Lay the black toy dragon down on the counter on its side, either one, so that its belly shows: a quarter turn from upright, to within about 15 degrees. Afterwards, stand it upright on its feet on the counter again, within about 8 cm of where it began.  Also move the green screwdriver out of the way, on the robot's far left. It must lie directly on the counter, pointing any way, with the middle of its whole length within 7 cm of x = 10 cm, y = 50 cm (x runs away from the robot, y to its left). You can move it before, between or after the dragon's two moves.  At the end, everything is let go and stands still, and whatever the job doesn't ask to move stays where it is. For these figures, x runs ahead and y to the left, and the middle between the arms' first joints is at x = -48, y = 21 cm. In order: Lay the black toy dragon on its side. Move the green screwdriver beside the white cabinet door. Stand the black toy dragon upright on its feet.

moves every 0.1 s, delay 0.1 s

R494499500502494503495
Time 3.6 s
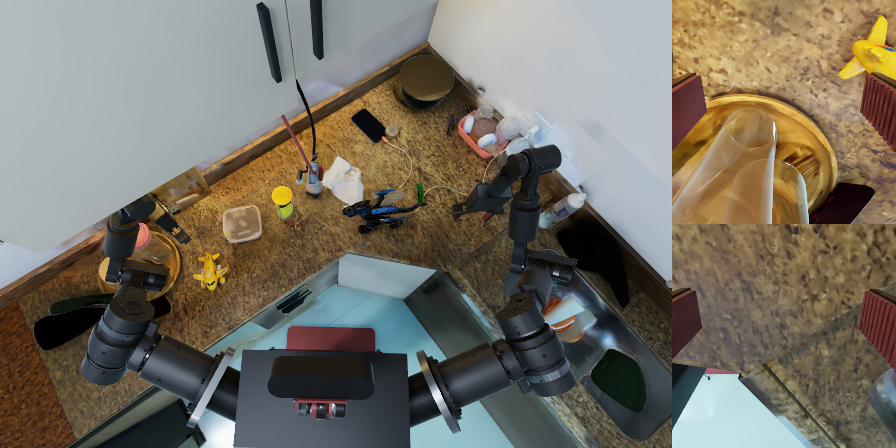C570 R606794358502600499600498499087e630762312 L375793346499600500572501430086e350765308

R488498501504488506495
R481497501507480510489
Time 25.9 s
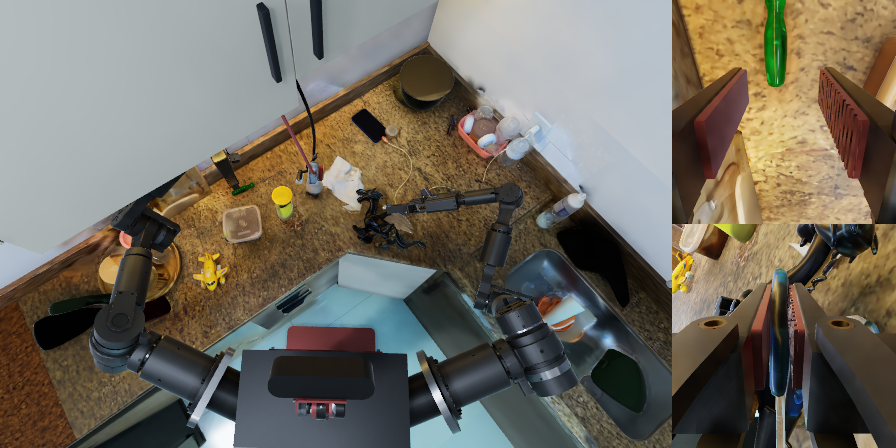C570 R542797369413550505544571555009e609783292 L411800394500600500548500412043e365737336

R500490501
R499496500
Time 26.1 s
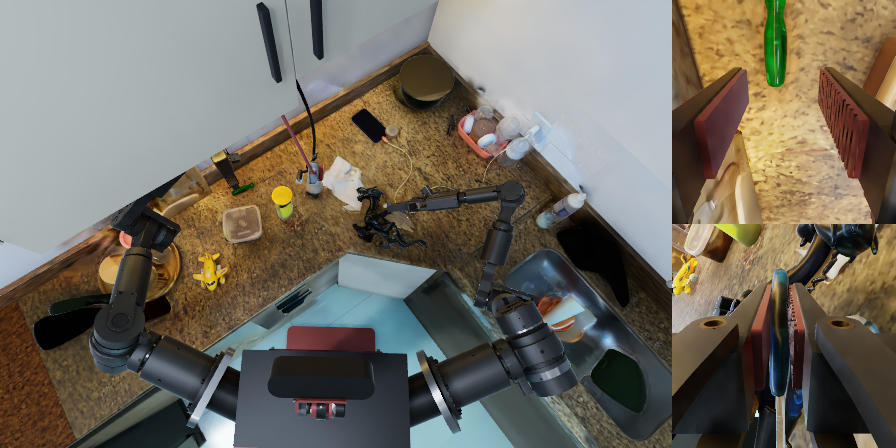C570 R542795369413550505544571555009e609782292 L411800394500600499548500412043e365737336

hold
hold
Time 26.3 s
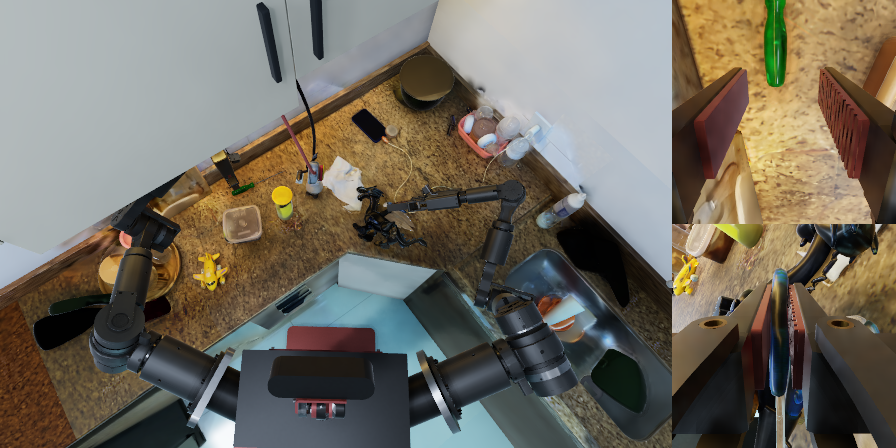C570 R542795369413550506544570556009e609782293 L411800394500600499548500412043e365737336

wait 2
R500496499506498500491
R500492497512495500491
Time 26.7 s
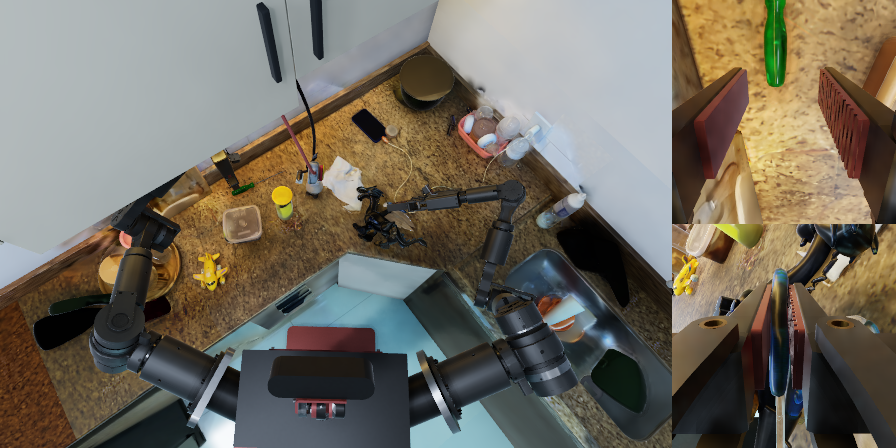C570 R542794369413550506543568559009e609782292 L411800394500600499548500412043e365737336

R499487495519492500491
R498484494525490499491
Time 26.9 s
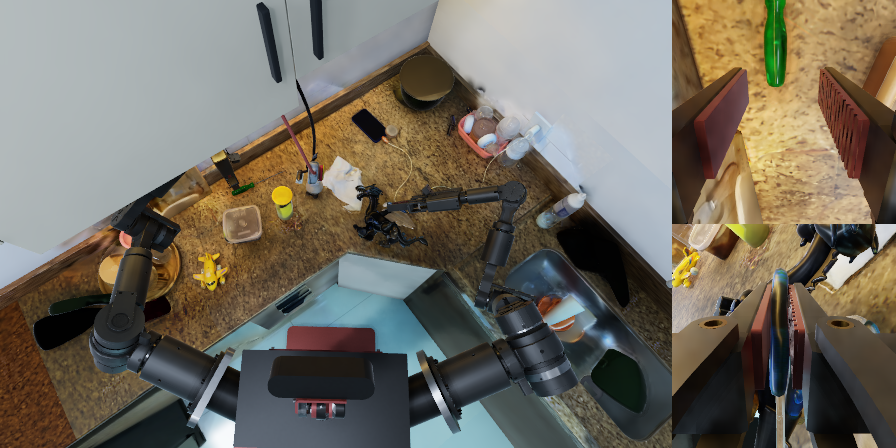C570 R542791368413549507539559570009e610783291 L411800394500600499548500412043e365737336

R498483493532488499491
R498483492536486499491
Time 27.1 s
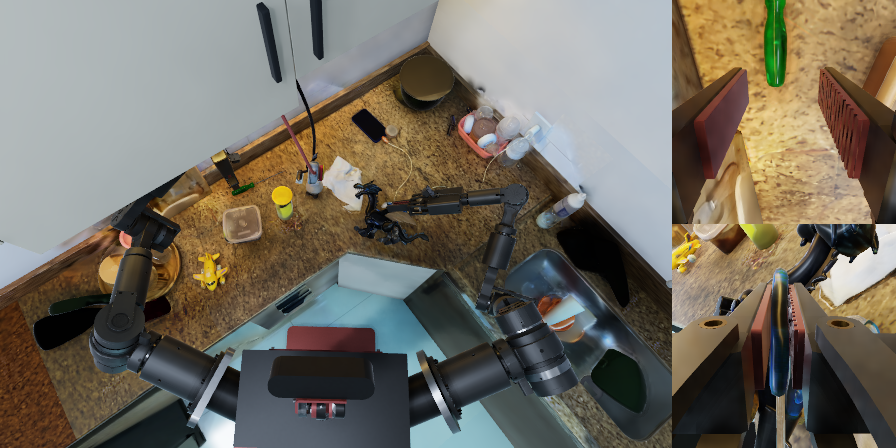C570 R542788367413548510535546582009e611784289 L411800394500600499548500412043e365737336

R498489491537486498491
R498493491538486497491
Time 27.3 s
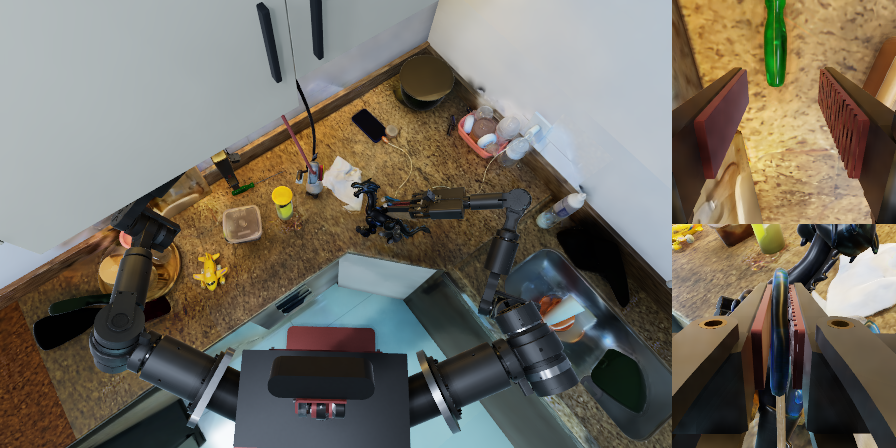C570 R541785365412546514523513596009e613785285 L411800394500600499548500412043e365737336

R498500491537487496491
R498504491537488495491
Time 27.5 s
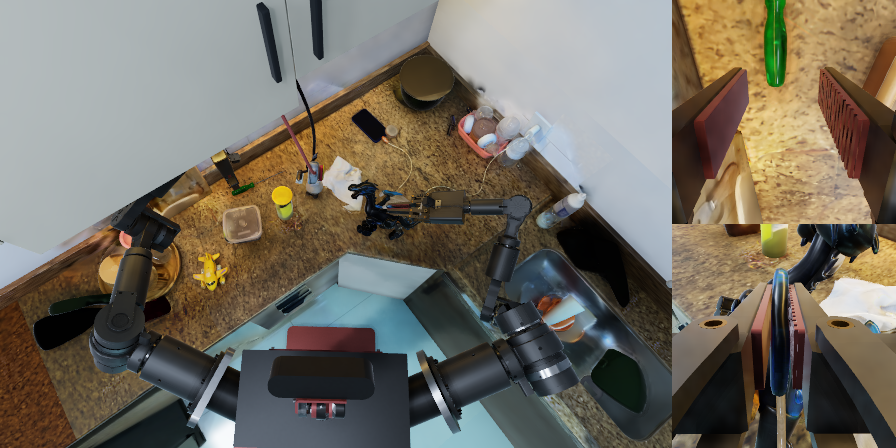C570 R541784364412545517515492599009e614786281 L411800394500600499548500412043e365737336

R498508491534489495491
R498510491530490496491
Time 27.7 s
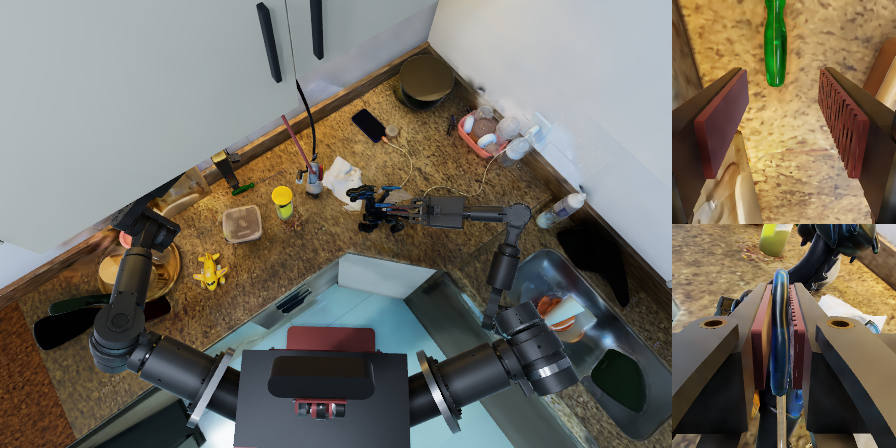C570 R540785362412543522503458591009e615788274 L411800394500600499548500412043e365737336

R499511493522493497491
R499511495516495498491
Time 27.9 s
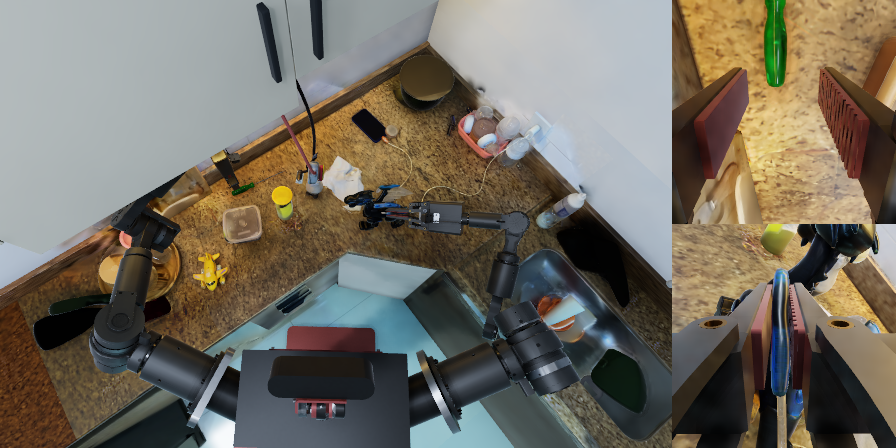C570 R540788361412542524496443582009e615789269 L411800394500600499548500412043e365737336

R499513497509497499491
R499515499
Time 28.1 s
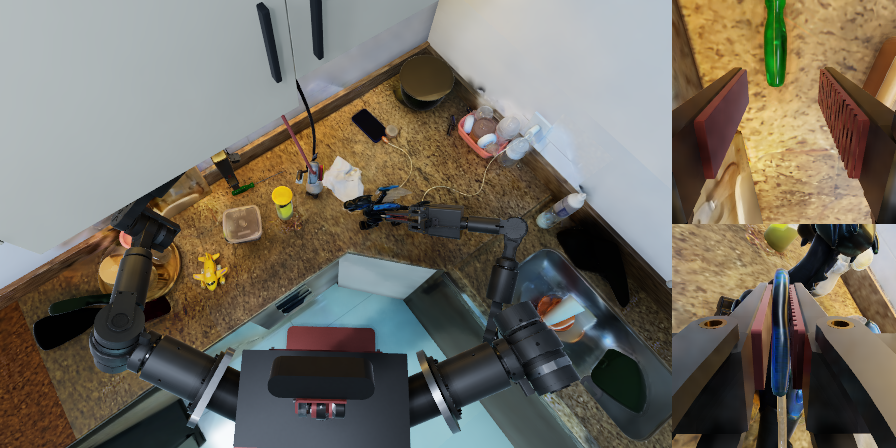C570 R540790360412540525493437577009e614789265 L411800394500600499548500412043e365737336

R500512500e492502495
R500508500e493502497
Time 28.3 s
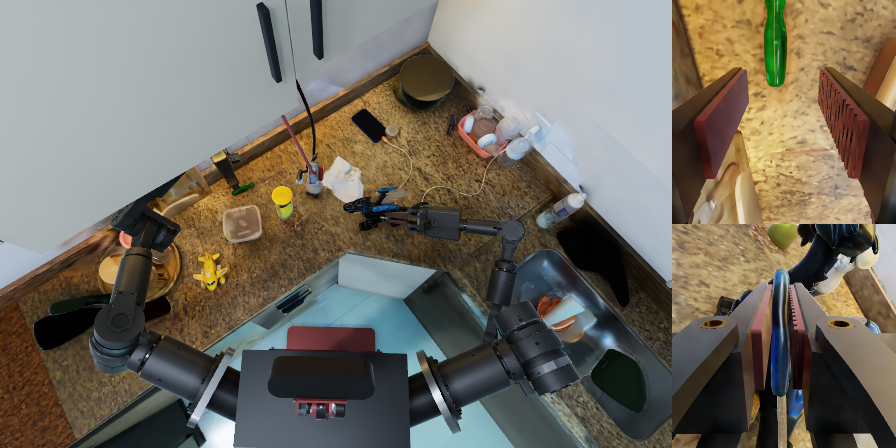C570 R540793360412540525493437578009e614789264 L411800394500600499548500412043e365737336

R499503500
hold
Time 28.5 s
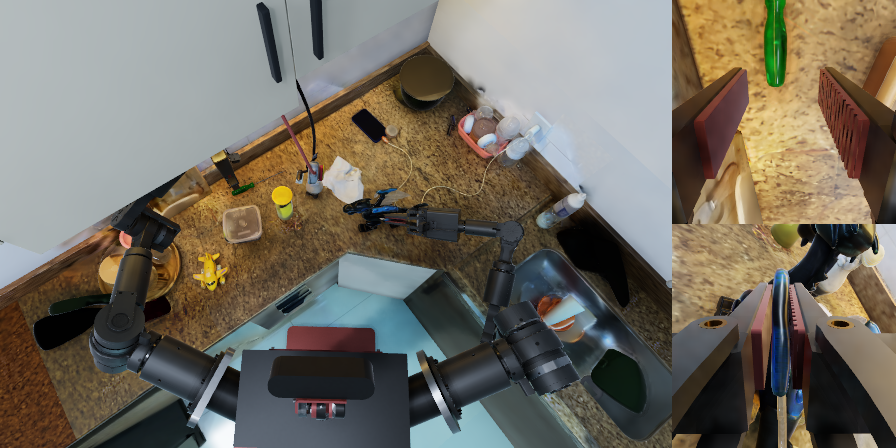C570 R540794360412540525493437578009e612790264 L411800394500600499548500412043e365737336

hold
hold
hold
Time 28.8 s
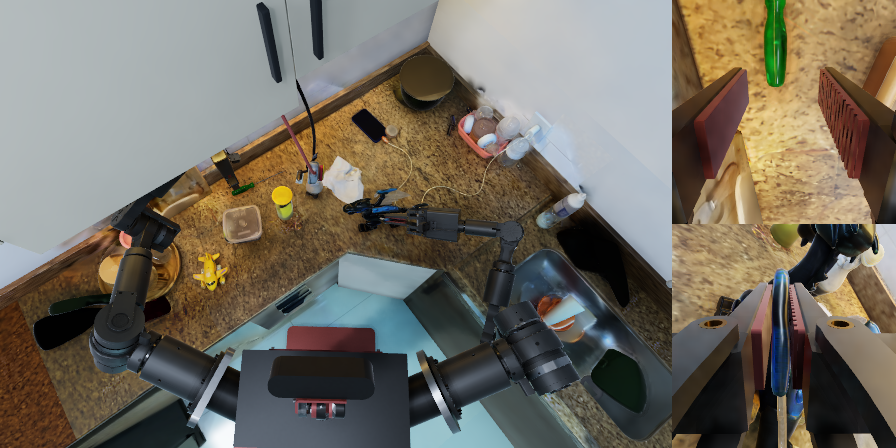C570 R540794360412540525493437578009e612790264 L411800394500600499548500412043e365737336

hold
R500502500
R500503500
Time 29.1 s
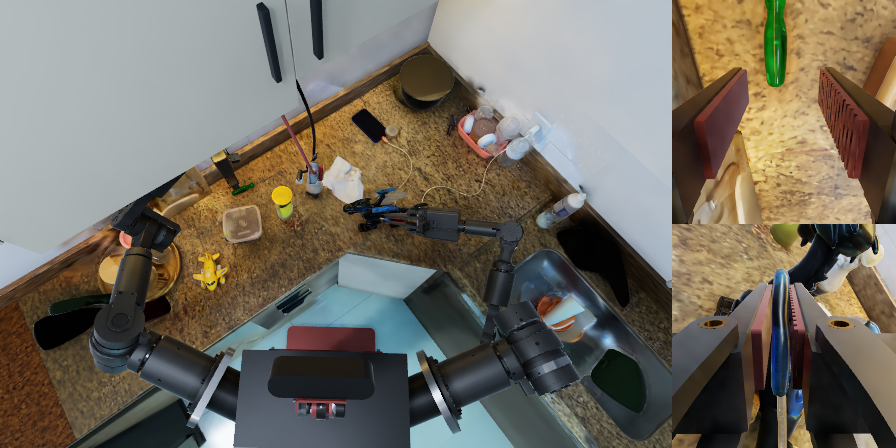C570 R540794360412540525493437577009e612790264 L411800394500600499548500412043e365737336

R501502500500500500529
R500501500500500500529
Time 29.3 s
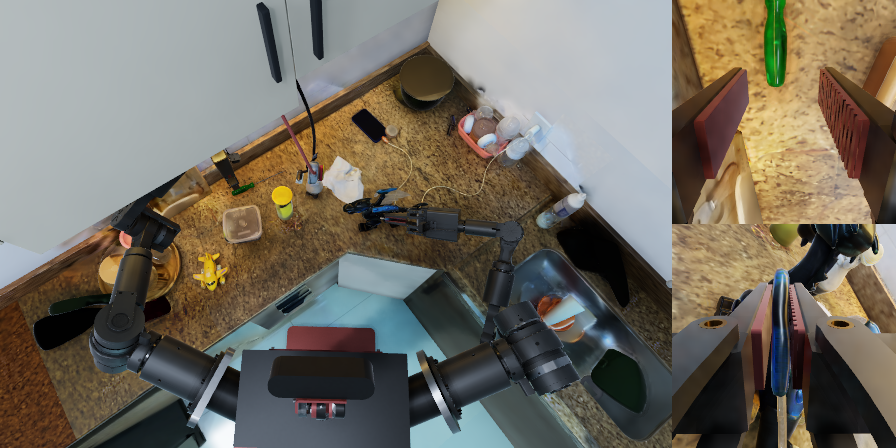C570 R540794360412540525493437577010e612790264 L411800394500600499548500412043e365737336

R500501500500500500526
R500501500500500500508
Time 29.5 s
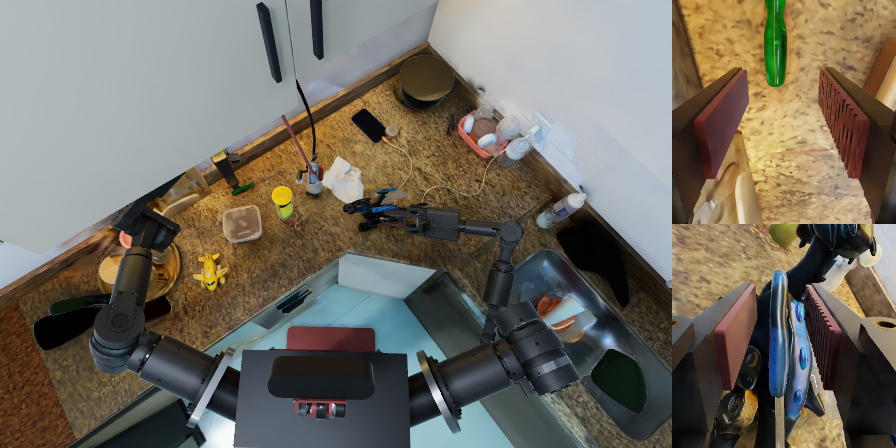C570 R540794360412540526493436577033e612790264 L411800394500600499548500412043e365737336

hold
hold
